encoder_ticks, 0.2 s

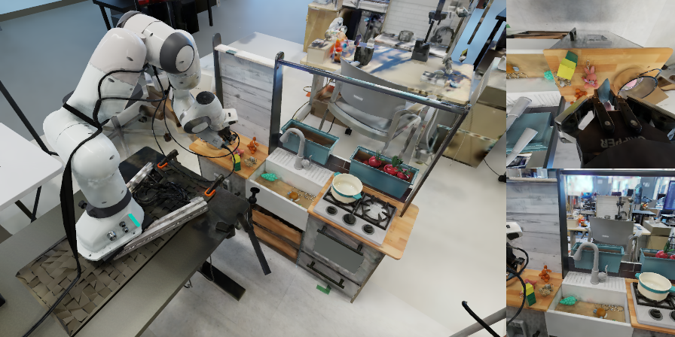R joints -6 45 15 -126 28 197 -29, 592 51 274, 38 6 -92, -5 100 5, 25. Camera -171 -677 1152, 56 42 -71, 60 -80 0
1980,2561,2218,611,2370,4284,1717,25

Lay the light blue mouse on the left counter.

2000,2616,2228,626,2377,4336,1740,0
